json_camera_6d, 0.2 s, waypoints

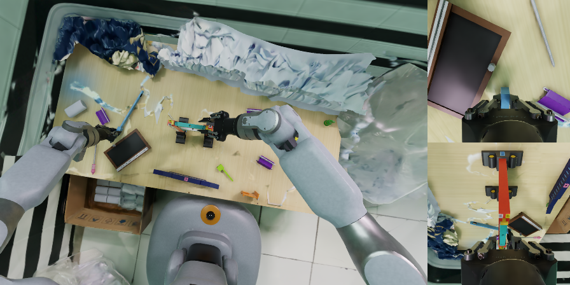R -47 -56 736, -70 -6 71, -15 99 -6, 27. L -431 -51 982, 12 -15 98, -87 -49 3, 16. Camera 987, -1 -6 -100
{"right": {"position": [-0.047, -0.056, 0.736], "rotation": [0.694, 0.145, 0.705, -0.146, 0.988, -0.060], "gripper": 0.027}, "left": {"position": [-0.431, -0.051, 0.982], "rotation": [-0.478, 0.858, 0.187, -0.870, -0.492, 0.030], "gripper": 0.016}}

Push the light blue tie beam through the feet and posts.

{"right": {"position": [-0.046, -0.056, 0.736], "rotation": [0.694, 0.145, 0.705, -0.146, 0.987, -0.060], "gripper": 0.028}, "left": {"position": [-0.430, -0.052, 0.971], "rotation": [-0.478, 0.858, 0.188, -0.870, -0.492, 0.032], "gripper": 0.000}}
